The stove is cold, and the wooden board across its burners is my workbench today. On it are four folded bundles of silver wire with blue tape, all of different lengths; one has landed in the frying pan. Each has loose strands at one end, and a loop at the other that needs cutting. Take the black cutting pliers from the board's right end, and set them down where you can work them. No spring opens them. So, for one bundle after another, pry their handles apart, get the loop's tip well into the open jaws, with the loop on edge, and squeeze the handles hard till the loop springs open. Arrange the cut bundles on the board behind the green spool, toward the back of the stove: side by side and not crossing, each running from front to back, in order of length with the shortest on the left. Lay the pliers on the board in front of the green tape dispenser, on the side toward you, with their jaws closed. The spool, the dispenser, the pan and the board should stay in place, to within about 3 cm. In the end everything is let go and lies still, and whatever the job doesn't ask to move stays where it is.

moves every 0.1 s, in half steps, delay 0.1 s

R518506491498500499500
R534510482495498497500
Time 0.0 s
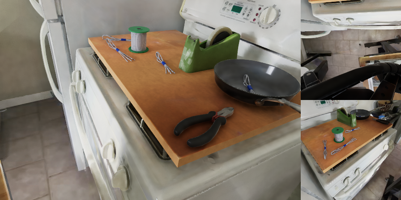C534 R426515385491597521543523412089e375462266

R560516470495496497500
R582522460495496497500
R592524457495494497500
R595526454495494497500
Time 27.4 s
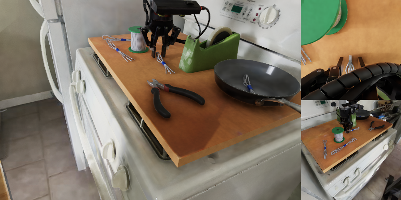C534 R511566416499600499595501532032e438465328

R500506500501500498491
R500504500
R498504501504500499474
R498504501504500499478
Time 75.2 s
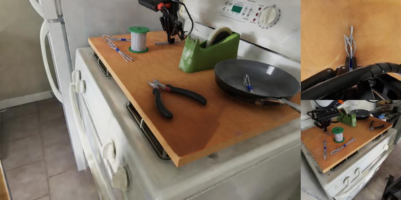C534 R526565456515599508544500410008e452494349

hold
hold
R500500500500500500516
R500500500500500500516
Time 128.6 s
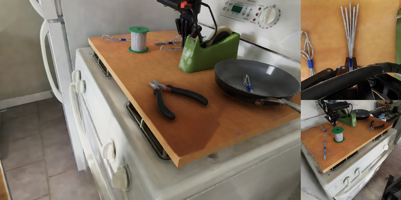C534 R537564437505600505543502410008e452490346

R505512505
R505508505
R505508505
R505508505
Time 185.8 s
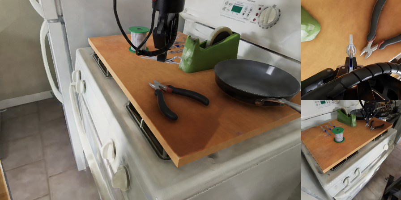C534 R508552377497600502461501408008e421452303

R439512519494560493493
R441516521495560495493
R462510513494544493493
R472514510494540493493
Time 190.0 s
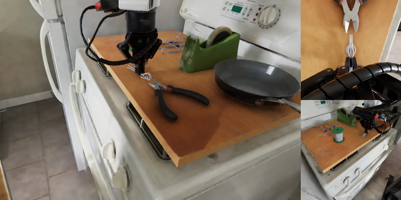C534 R496565382500600499418500443008e418452304

R508502483
R508504483
R506504486
R504502486
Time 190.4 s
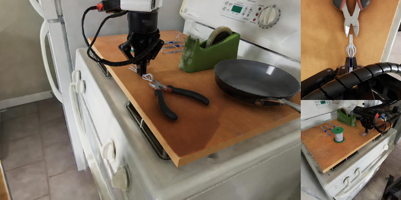C534 R497565380500600499417500444008e419452303

R501502489
R500502492
R500502492
R500502492
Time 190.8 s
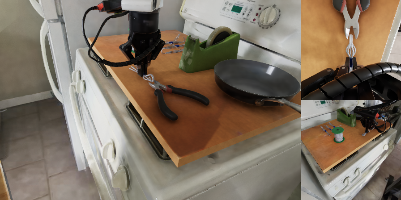C534 R498565380500600499418500443008e419452303

R498502492
R496502495
R495502497
R496502501
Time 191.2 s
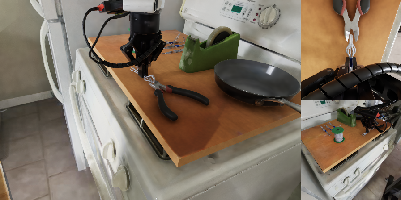C534 R498565379500600499418499443008e419452303

R497500503
R499500502
hold
hold
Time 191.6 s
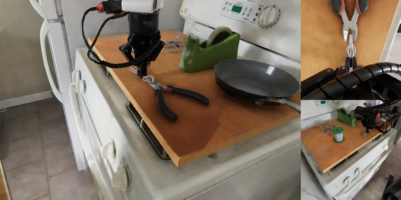C534 R497565378500600499418499442008e418452303

hold
hold
hold
hold
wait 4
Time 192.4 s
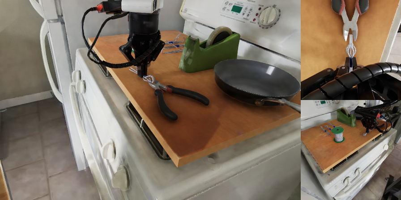C534 R498565379500600499418500442008e418452303

R501500502500500500523
R501500502500500500523
R501500502500500500521
R501500502500500500512
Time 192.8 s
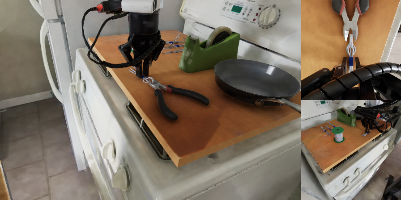C534 R498565379500600499418500442029e418452303

R499500502
R501502502
R500502500
R500500500
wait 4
R512500482500500500540
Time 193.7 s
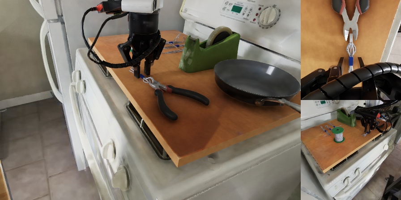C534 R498565379500600499418500442031e418452302

R526500466500500500540
R542502442500500500540
R551504425500498500540
R552504421500498500537
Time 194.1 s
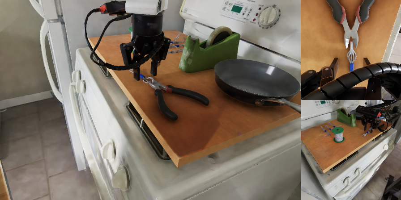C534 R501566375500600499418500443058e419452302

R542504434500498500527
R534502445500498500518
R527500455502496499508
R524500462
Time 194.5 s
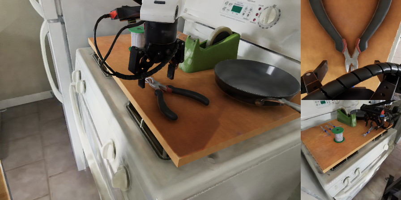C534 R508567365499600500418499443089e420452301

R519500465
R517500470
R514500475
R511500480
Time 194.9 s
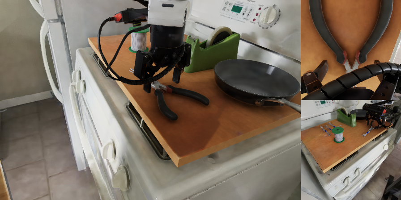C534 R511567361500600500418500443089e420452300

R509500481
R511500480
R512500478
R510500483
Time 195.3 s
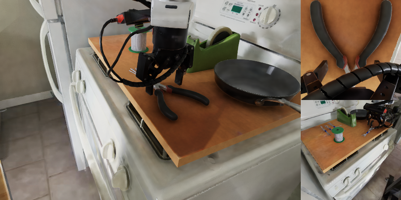C534 R512567359500600500418500443089e420452300

R506500486
R504500491
R502500493
R502500493
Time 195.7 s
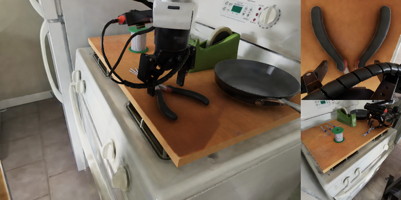C534 R513567358500600500418500443089e420452300

R502500493
R502500493
hold
hold
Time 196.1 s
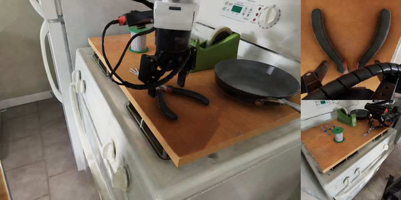C534 R513567357500600500418500442089e420452299

hold
R497498503
R497498503
R497498503
R497498503
hold
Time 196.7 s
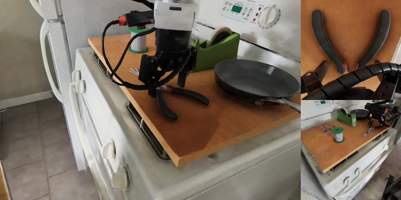C534 R513567357500600500419500442089e420452299

hold
hold
hold
R500498500500502500484
R500496500500502500484
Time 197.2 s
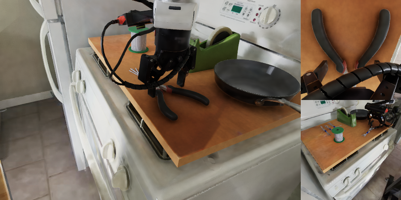C534 R513567357500600500419500442087e420452299

R500496500500502500460
R500498500498502501460
R498500501498502501460
R498502501498502501460
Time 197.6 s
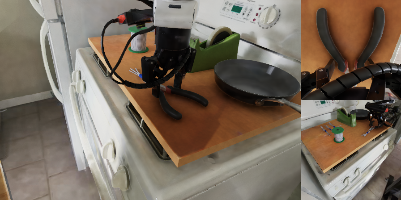C534 R513566357501600501419501442061e420452299

R498506499499502502460
R499506498499502502460
R499506498499502502460
R499506498499502502460
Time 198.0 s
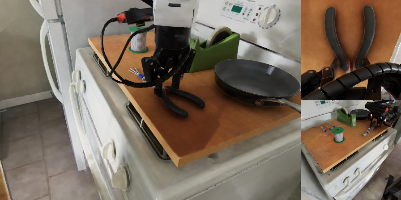C534 R513566357501600501419501442052e420452299

R499506498
R499506498
R498506499
R498506499
R498506499
R498506499
R498506499
R498506499
R498506499
R498506499
R498506499
R498506499
R498506499499500502514
R498506499499500502514
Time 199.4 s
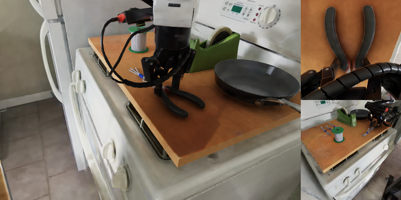C534 R513566357501600501418501442052e420452299

R498506499499500502514
R502504501498500501507
R505494505
R507488504
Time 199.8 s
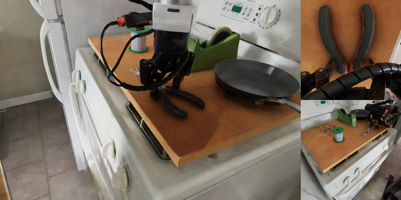C534 R512568356499600499418498443066e420452299

R508488506
R507488504
R505490503
R501494502
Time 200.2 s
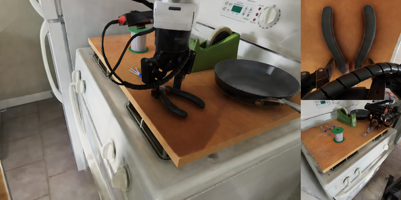C534 R513567357500600500418500443066e420452299

hold
R498484499
R498468499
R502458493
R505452488
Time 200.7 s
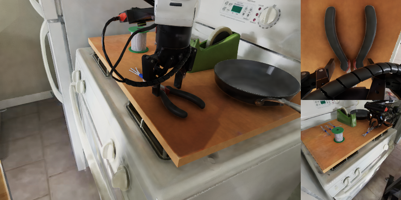C534 R514564357500600500418500443066e420452299

R519462465499496498460
R533472447499496498460
R542488434500494500460
R543498432498492501460
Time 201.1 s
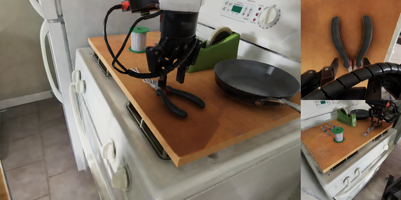C534 R517559353500600500418500443042e419452297

R536504444498490501460
R525514464498490501468
R519524478498492501479
R513532486498492501489
